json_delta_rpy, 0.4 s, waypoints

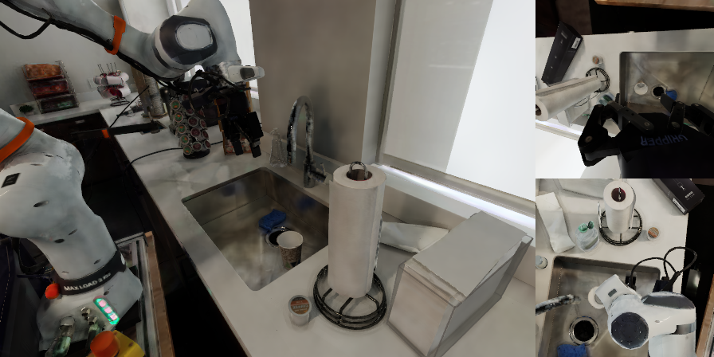R 399 21 292, 6 -24 -97, -17 95 -25, 88. Camera 197 -554 564, 35 80 -49, 89 -44 -9

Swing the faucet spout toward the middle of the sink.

{"arm": {"position": {"x": 6.9, "y": 13.0, "z": -1.1}, "rotation": {"roll": -5.1, "pitch": 4.8, "yaw": 9.6}}}
